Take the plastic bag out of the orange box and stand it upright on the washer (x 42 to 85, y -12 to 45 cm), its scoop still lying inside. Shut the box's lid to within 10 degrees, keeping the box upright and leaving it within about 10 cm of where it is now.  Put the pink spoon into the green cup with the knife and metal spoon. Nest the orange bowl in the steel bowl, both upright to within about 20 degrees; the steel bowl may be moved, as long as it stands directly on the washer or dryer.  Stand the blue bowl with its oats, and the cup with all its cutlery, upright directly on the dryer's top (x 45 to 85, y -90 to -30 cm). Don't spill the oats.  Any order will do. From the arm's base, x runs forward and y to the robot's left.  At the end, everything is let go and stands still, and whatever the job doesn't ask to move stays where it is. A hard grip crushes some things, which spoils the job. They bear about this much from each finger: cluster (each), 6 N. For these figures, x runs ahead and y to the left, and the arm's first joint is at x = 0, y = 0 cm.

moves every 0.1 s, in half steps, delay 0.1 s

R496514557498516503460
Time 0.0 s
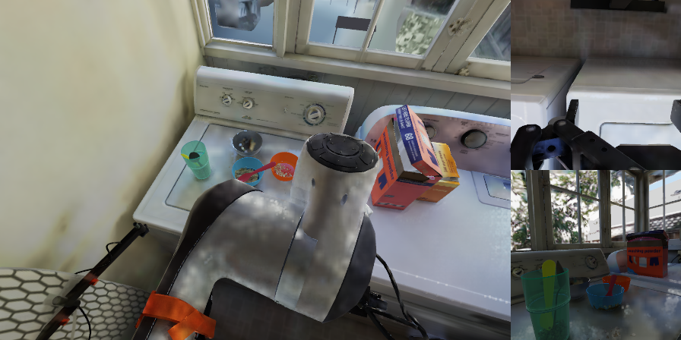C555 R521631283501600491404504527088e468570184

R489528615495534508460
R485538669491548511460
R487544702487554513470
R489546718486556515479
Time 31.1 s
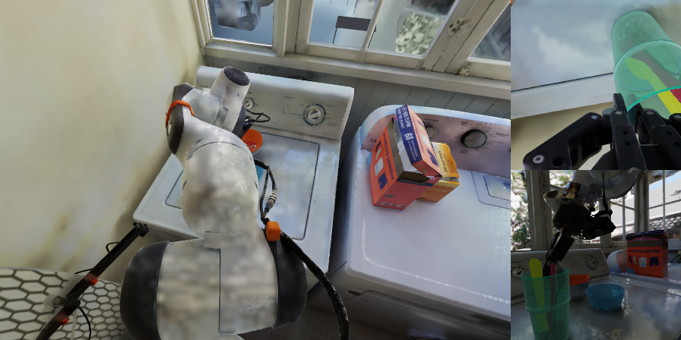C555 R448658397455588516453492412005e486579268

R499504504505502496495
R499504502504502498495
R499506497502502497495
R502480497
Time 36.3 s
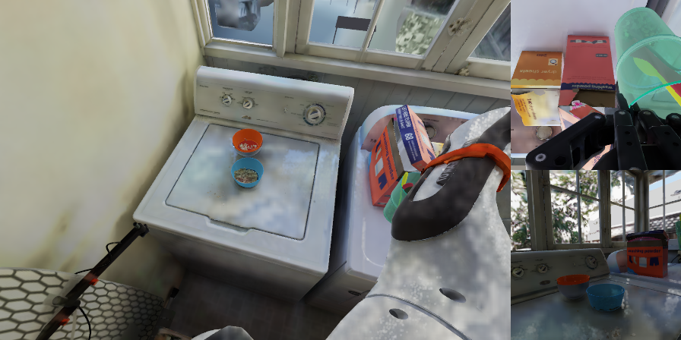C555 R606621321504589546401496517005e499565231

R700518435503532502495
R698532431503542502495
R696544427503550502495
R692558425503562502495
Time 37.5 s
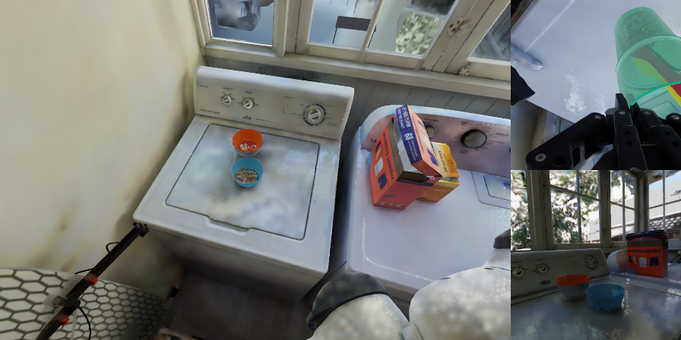C555 R680646283538590523455496589005e537593246

R582562463504534493495
R555558474503522495495
R538552482505512496495
R528542483505508496495
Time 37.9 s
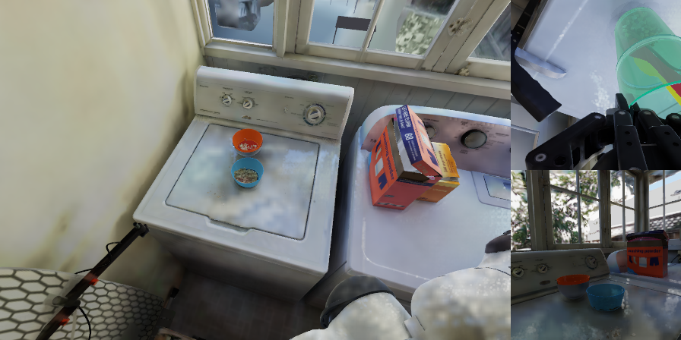C555 R689656280542589517469496595005e543602247

R521534483505506496495
R518522483507504497495
R515514484507504497495
R514508483507504497495
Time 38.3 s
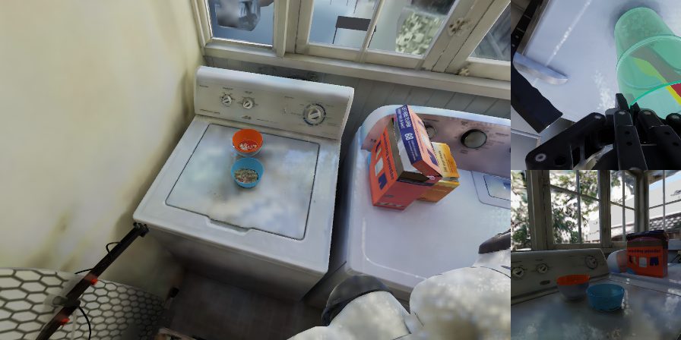C555 R690660280542589515470498595005e544605248

R514506483507504497495
R513506484507504497526
R513506484507504497525
R510508485507504497525
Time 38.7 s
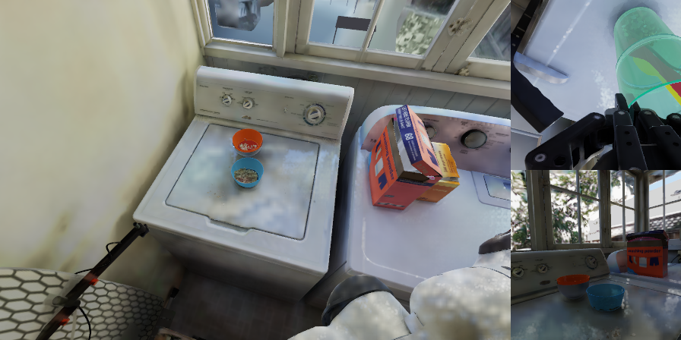C555 R691660279543589516471497596011e544605248

R505510489504502501515
R501510496503500502506
R496508502
R497504505
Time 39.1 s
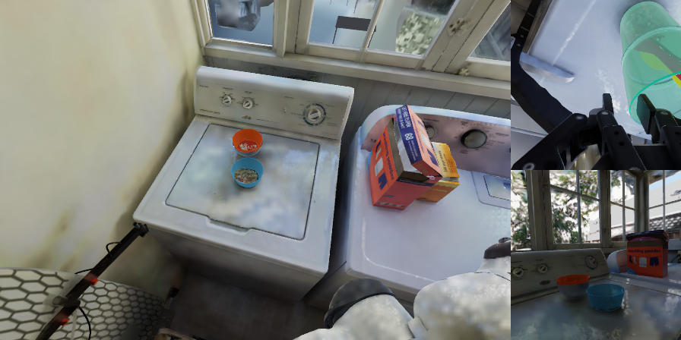C555 R692661277544588517473495596030e545606247

R497500505
hold
hold
hold
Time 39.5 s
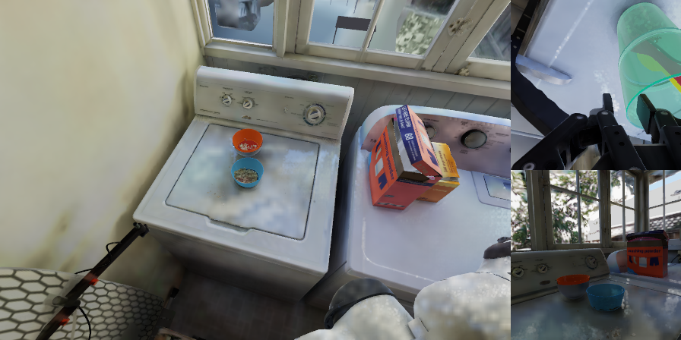C555 R692662278543588517473495596030e545606247

hold
hold
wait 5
R487470494
R478444490
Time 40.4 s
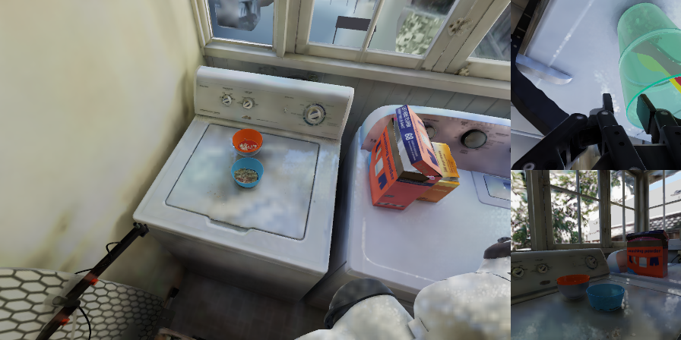C555 R692661278543588517472495596030e545605247

R465420487
R454410482
R427412510498500503469
R404418537495500504470
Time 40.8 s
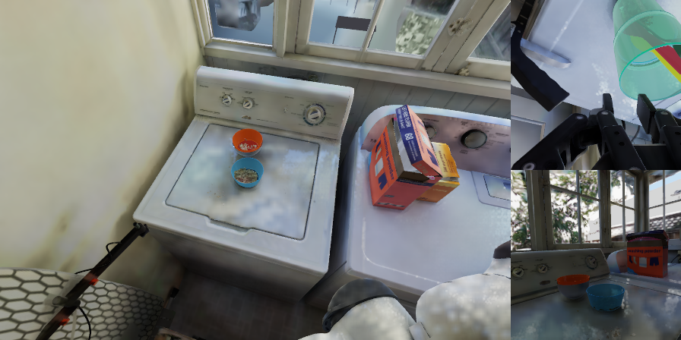C555 R690648277546587520471493596028e541599246

R379432576494500506472
R362440598496502507482
R346452600498498503491
R339460593501494498500
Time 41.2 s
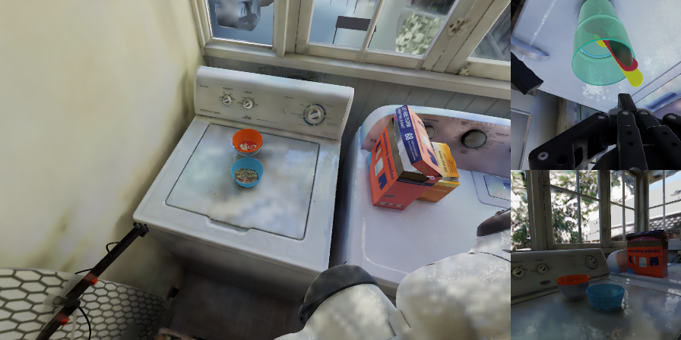C555 R677637290545587520469495595000e531589249

R333470580502488494500
R325476570505484492500
R320482564507480490500
R313486559509476487500
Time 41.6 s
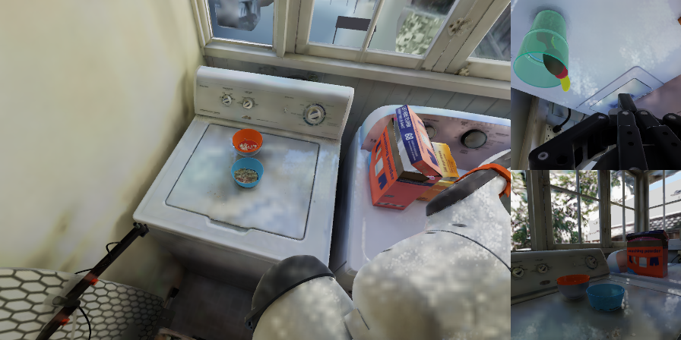C555 R654629309548584525459495591000e513575246

R310488557510474485500
R307490558510470485500
R305490561513468484500
R306486562513468484500
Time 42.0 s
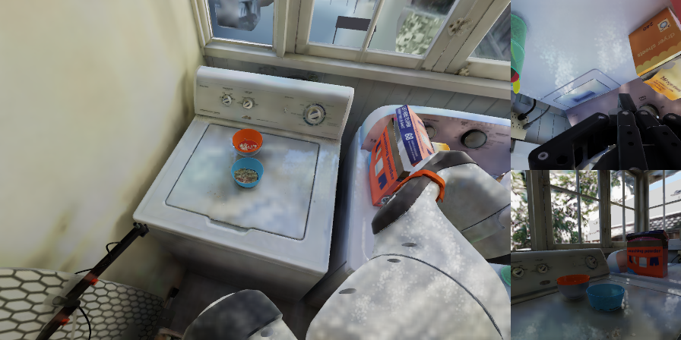C555 R630626320550579535446497584000e499566234

R309484562514468483500
R314484562512468482500
R316482562512468482500
R321482562512468482500
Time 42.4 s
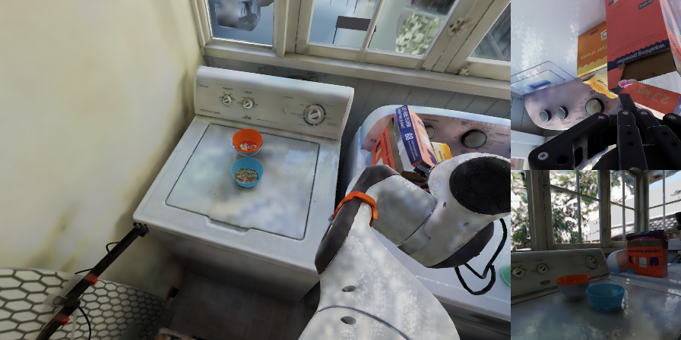C555 R607624331550573547433499574000e491563222

R372488538510478488500
R425496516507488493500
R472500496505498496500
R495500490
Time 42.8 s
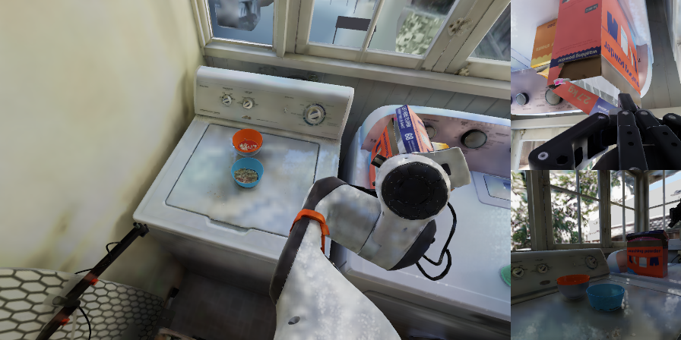C555 R588622338548568556424501565000e486562215

R500500493
R503500492
R503500492
R502500494
